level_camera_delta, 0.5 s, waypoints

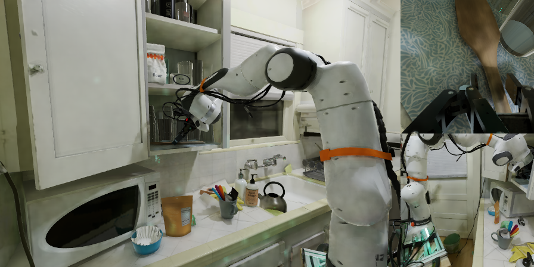R -129 133 1023, -63 69 36, 22 -29 93, 41. Camera 519, 0 9 100, 100 0 0

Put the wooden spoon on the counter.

R482507518503502501499
